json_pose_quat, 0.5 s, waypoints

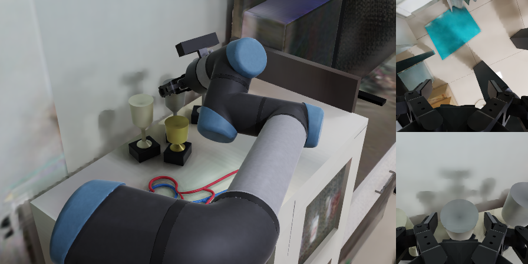R 354 -915 146, 72 -38 -59, -47 -88 -1, 70. L 329 256 9, 0 -1 -100, -66 -75 1, 85. Camera -119 -2 724, 34 -75 -57, -91 -42 0
{"right": {"position": [0.354, -0.915, 0.146], "rotation": [0.107, 0.863, -0.219, 0.443], "gripper": 0.070}, "left": {"position": [0.329, 0.256, 0.009], "rotation": [0.004, 0.936, -0.353, 0.000], "gripper": 0.085}}

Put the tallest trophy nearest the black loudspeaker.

{"right": {"position": [0.340, -0.908, 0.172], "rotation": [0.111, 0.863, -0.217, 0.442], "gripper": 0.078}}
